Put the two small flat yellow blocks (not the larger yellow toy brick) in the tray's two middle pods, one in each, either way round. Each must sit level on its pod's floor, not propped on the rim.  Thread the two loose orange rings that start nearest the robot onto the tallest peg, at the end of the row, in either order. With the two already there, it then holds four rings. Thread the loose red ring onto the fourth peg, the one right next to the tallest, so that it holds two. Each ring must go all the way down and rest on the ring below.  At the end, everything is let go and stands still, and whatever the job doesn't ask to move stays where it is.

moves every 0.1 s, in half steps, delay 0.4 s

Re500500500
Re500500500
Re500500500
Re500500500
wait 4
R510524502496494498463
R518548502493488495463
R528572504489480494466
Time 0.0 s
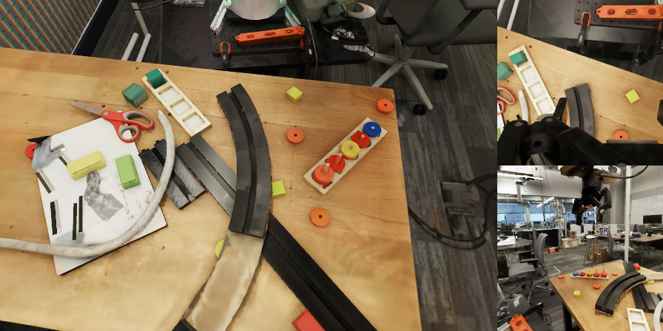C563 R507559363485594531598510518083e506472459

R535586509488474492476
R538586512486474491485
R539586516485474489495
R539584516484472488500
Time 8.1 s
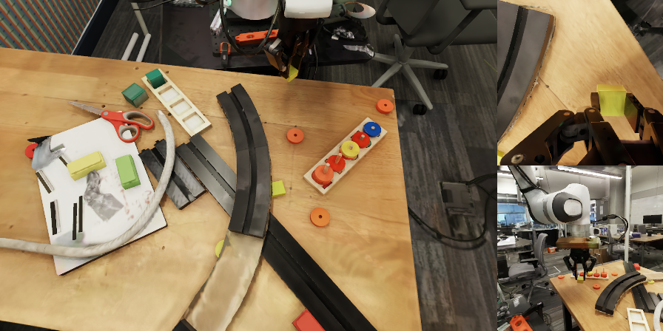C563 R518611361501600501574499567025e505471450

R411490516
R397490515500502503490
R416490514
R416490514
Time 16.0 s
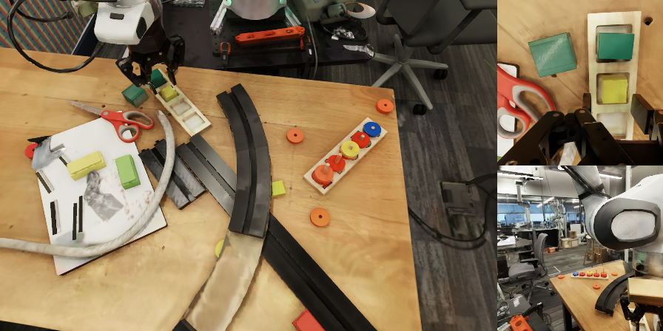C563 R454622361500600499585501553040e495474432

R576470458500556497500
R577484457500556497500
R576490453500558497500
R575492448499558499500
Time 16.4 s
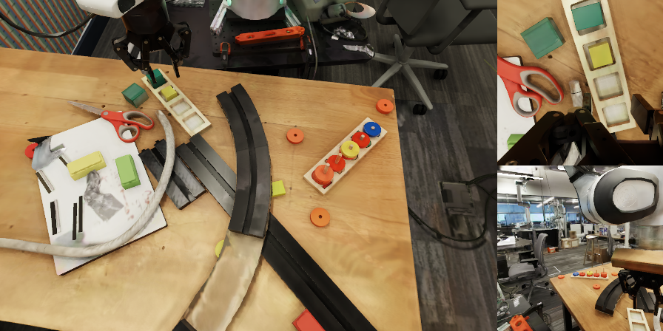C563 R461611355501600494596501529040e497472441

R572496443497558500500
R572500440499558501500
R571504438499558501500
R568506438497558503500
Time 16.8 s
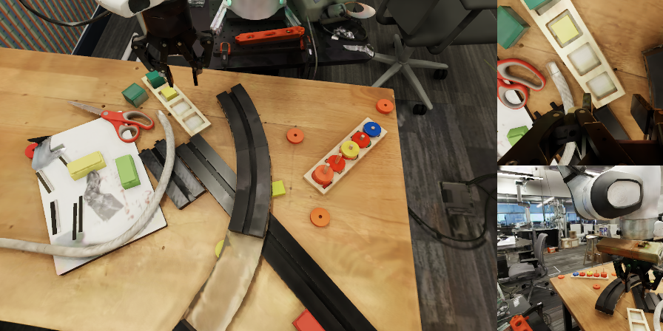C563 R471609348501600492600500503040e499472441

R565506438498558504500
R565506438498558504500
R564506437498558504500
R564504437498558507500
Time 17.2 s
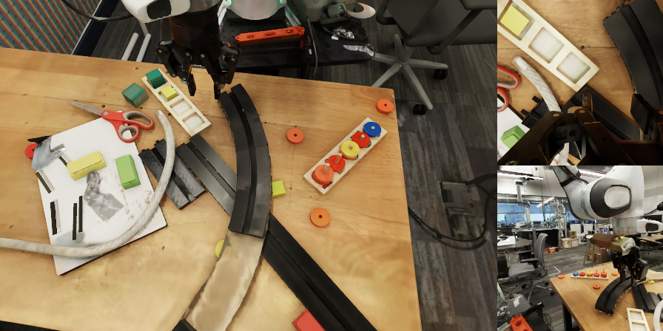C563 R483608339499599490597498475040e501472437

R564506437498558507500
R565506438498558507500
R564506439501558507500
R562506441502558509500
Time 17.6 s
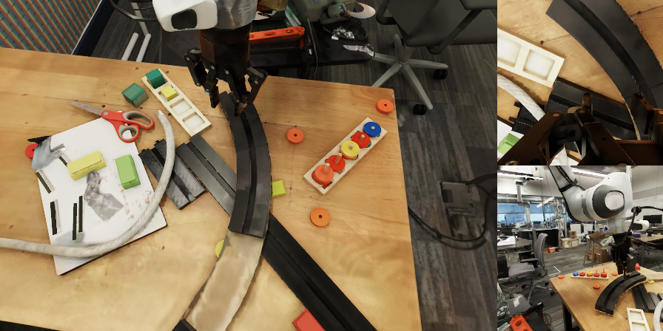C563 R492608332496599488588498453040e503473432

R561504439502558509500
R560510438501558510500
R557514438502558511500
R536514456504544510500
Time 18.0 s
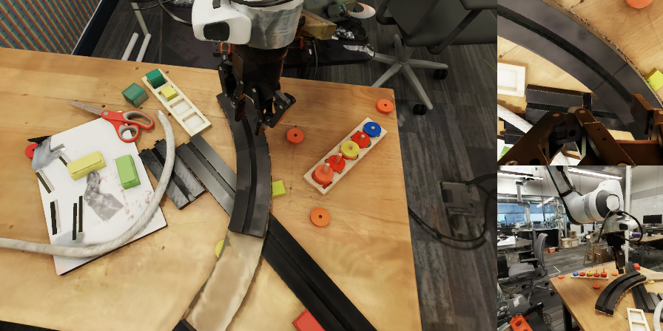C563 R503609322492599488570497429040e506476424

R527522459504540510500
R520524463502538511500
R517526465502538511500
R511520474502528511500
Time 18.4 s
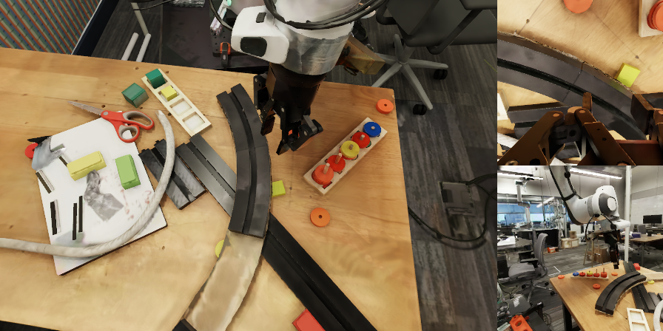C563 R513610313488599490550497413040e509479417

R505520479502524511500
R497520484502520511500
R492518488502520511500
R491518490502518511500
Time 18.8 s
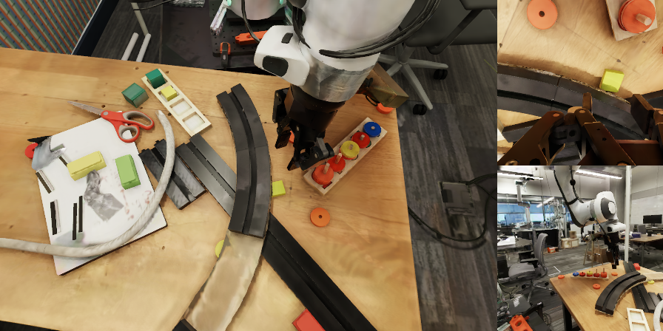C563 R518613308486599492536498407040e512482410

R489516491502518511500
R490514492502516511500
R490514492502516511500
R490510492502514511500
